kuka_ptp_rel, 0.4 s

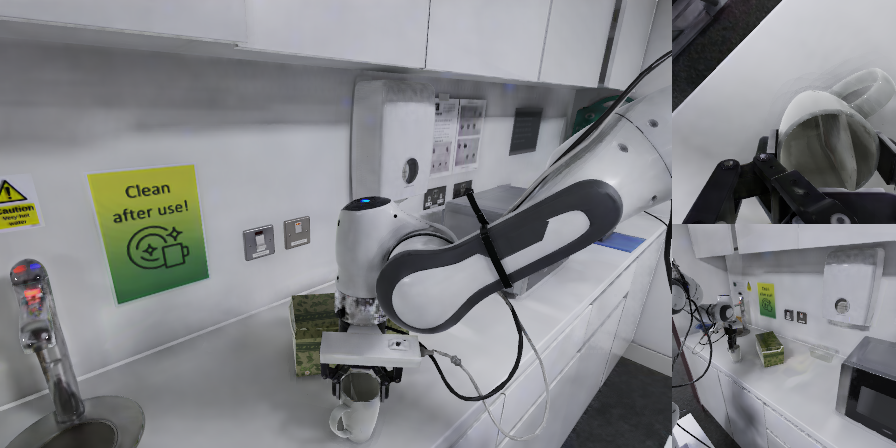R joints 24 11 10 -114 -2 126 76, 498 327 87, 0 0 -100, 66 75 0, 71. Camera 148 650 552, 75 -58 -31, -61 -79 0

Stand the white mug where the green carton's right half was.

PTP_REL {A1 -3.09, A2 -6.16, A3 -1.81, A4 -7.17, A5 1.59, A6 0.75, A7 -16.39}
GRIP(31.0)
